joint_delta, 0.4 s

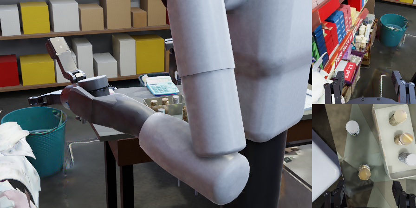R joints 88 68 -118 -112 77 43 -2, 372 -246 85, 26 23 -94, 71 -71 2, 71. L joints 22 8 -3 -120 -8 24 -7, 464 215 178, 94 -16 -29, -16 -99 2, 72. Camera -447 791 569, 63 -68 -37, -73 -68 0

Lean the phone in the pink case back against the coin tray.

R463621500420592438338501
